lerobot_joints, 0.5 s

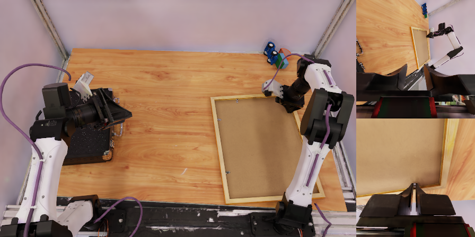R joints -12 131 108 -68 -12 -93, 431 -399 26, 3 21 -98, 99 -17 0, 8. L joints 7 58 55 -38 49 -27, 256 197 253, 59 -68 -43, -13 -61 78, 51. Camera -171 12 950, 51 3 -86, 2 -100 -2
{"right_j1.pos": -12.2, "right_j2.pos": 130.9, "right_j3.pos": 107.8, "right_j4.pos": -67.7, "right_j5.pos": -12.5, "right_j6.pos": -92.9, "right_grip.pos": 8, "left_j1.pos": 6.9, "left_j2.pos": 58.0, "left_j3.pos": 55.3, "left_j4.pos": -38.0, "left_j5.pos": 48.6, "left_j6.pos": -27.4, "left_grip.pos": 55}

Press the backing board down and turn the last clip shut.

{"right_j1.pos": -12.1, "right_j2.pos": 133.3, "right_j3.pos": 108.8, "right_j4.pos": -71.0, "right_j5.pos": -11.1, "right_j6.pos": -107.4, "right_grip.pos": 24, "left_j1.pos": 6.9, "left_j2.pos": 58.0, "left_j3.pos": 55.3, "left_j4.pos": -38.0, "left_j5.pos": 48.6, "left_j6.pos": -27.4, "left_grip.pos": 55}
